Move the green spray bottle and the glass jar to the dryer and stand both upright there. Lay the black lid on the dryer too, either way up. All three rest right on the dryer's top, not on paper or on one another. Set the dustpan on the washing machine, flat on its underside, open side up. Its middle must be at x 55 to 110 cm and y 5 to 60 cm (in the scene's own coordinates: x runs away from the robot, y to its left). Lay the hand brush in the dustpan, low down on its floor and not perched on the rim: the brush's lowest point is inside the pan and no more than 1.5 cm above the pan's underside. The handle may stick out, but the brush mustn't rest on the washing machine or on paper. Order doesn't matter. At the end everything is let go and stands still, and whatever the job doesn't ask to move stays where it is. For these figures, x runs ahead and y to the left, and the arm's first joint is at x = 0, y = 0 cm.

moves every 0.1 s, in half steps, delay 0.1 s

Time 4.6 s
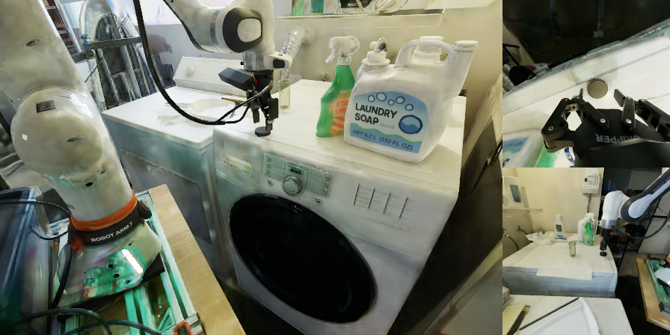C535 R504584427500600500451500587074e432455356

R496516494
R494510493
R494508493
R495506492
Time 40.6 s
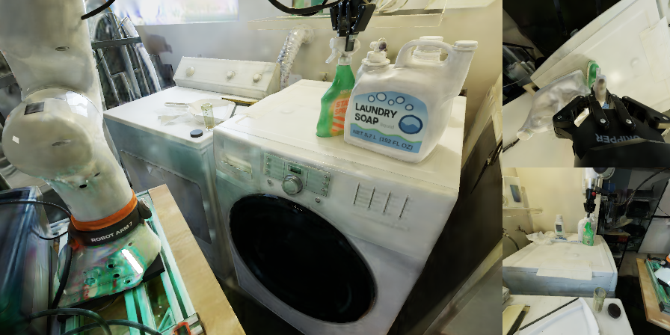C535 R560529422500600500468500595027e455463363

R502418501
R502436501
R502456501
R503470499
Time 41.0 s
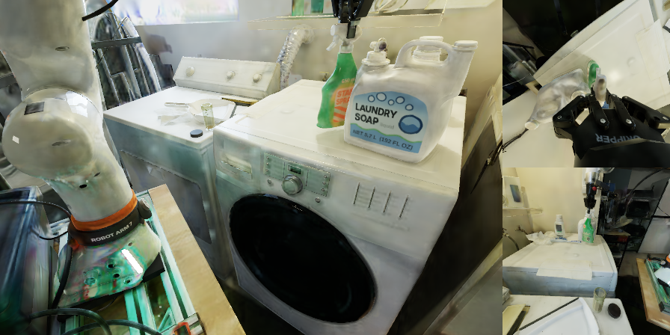C535 R560522422501600501467500595027e455463363

R503474499
R503474499
R506474500
R507478503
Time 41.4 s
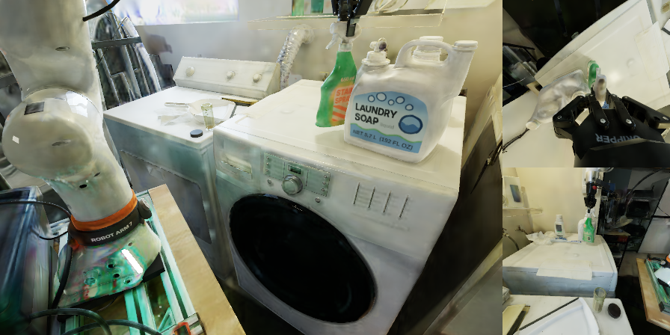C535 R559521422500600500468500595027e455463363

R509484503
R507492503
R506496502
R504500501
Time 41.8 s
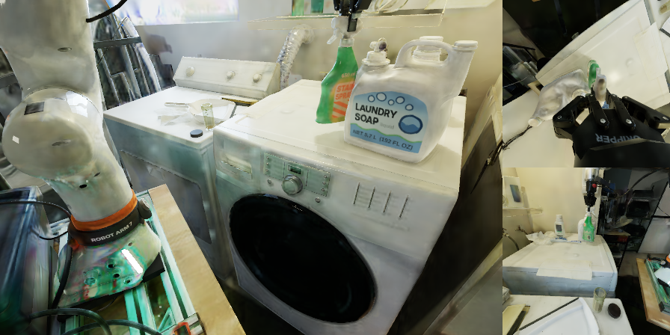C535 R560519422499600500468500595027e456464363

hold
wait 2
R475488510500504500490
R451478522500510500490
R449476522500510500490
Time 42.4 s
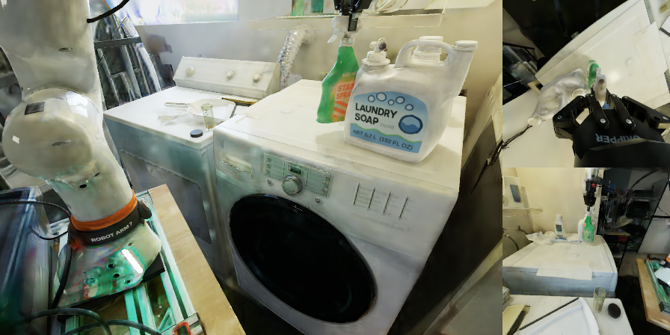C535 R560518423500600500468500595027e456464364

R426478528500514500490
R410486529499516502490
R395492529499520502490
R405498520499516502490
